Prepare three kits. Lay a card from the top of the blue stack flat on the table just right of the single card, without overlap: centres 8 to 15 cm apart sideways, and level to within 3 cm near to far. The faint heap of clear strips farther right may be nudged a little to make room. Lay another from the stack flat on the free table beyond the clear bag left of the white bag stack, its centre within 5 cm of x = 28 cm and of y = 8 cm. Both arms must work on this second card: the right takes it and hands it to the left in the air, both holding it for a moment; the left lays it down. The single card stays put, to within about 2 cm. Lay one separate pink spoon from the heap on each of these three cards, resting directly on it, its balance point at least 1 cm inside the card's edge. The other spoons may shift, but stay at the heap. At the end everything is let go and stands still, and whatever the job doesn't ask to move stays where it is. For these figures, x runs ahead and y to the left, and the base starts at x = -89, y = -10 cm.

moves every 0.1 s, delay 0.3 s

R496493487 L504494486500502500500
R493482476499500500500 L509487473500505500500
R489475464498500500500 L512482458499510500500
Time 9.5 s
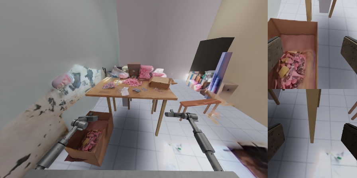C527 R608666419504569573600499496078e608625272 L391668408501564577600499500078e386627257 E500526

R486470454498500501500 L514478448498513501500
R483468450497500501500 L517477444498515501500
R481468450496500500500 L520477443498517501500
R476468451496500500500 L526475446498519501500
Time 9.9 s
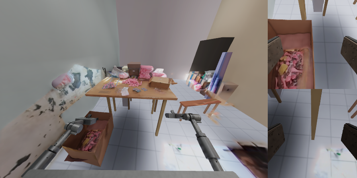C527 R604658406503570571600499497078e606627264 L395661394509564576599500489078e382625246 E500526

R472469453496500501500 L530475448498520501500
R467469456496500501500 L536476452497520501500
R464470458496500501500 L542476456497521501500
R460471460496500501500 L547476462498521501500
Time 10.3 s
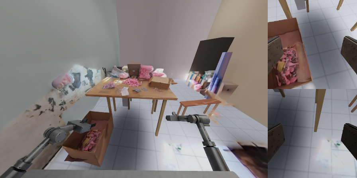C527 R594645384502574567600499498078e601627252 L405649370527566570593501463078e369618230 E500526

R457472462495500500500 L551476467499520501500
R455474465495500500500 L554478472499518501500
R452473468496500501500 L555478476499516501500
R449474470497499501500e481498520 L550480481499513500500
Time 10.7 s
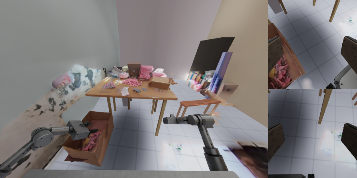C527 R577634365502579561600499498078e592627248 L423638352546569556577500436078e358612228 E500526

R447475472497499501500e484498527 L544483485499511500500
R449477475497499500500 L535487489500508500500
R449478476497500500500 L528490492500505500500
R455480479e480493530 L515495496
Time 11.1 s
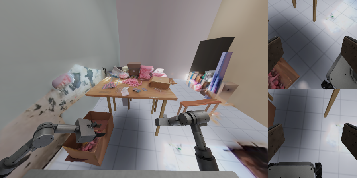C527 R555623351500583556600500499078e581626253 L445629341556570543561500421078e357614239 E500526

R461482482499499501500e489494534 L505498500
R471486487499499500500
R477489489
R488493494e497496517
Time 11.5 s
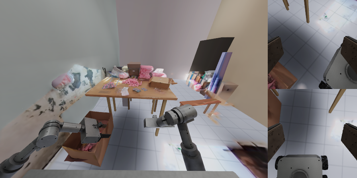C527 R536616342500585552600500500078e572623262 L455626338559571539556499417078e360617247 E500526

R498497499e504499516
R502498502
R501499501
hold
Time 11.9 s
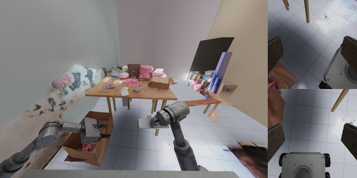C527 R526612337500586552600500501078e568621269 L455626338559571539556500417078e360617247 E500526

R502499500
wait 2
R500493500e499492501 L500493500e500493500
R500486500e499485501 L500486500e500486500
R500482500e499482501 L500482500e500482500
R500482500e499482501 L500483500e500482499
R501482500e499482500 L500483500e500482499
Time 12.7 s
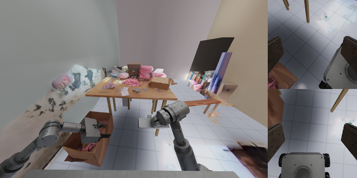C527 R526612337500586552600500500078e569621270 L455626338559571539556499417078e360617247 E500526

R500483500e499482500 L500482500e500482500
R500483500e499482501 L500482500e500482500
R500482500e499482501 L500483500e500482499
R500482500e499482501 L500483500e500482499
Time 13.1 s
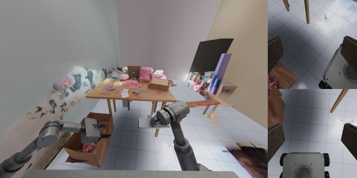C527 R526611337500586552600500500078e568621271 L455626338559571539556499417078e360617247 E500526

R500483500e499482500 L500482500e500482500
R500483500e499482500 L499482500e500482500
R500482500e499482501 L500483500e500482499
R500482500e499482501 L500483500e500482499
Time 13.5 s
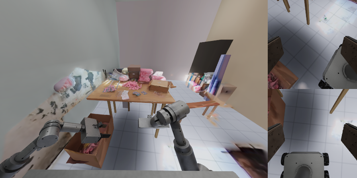C527 R526611337500586552600500500078e568621271 L455626338559571539556499417078e360617247 E500526

R501483500e499482500 L500482500e500482500
R500482500e499482500 L500482500e500482500
R500482500e499482501 L500483500e500482499
R500483500e499482501 L500483500e500482499
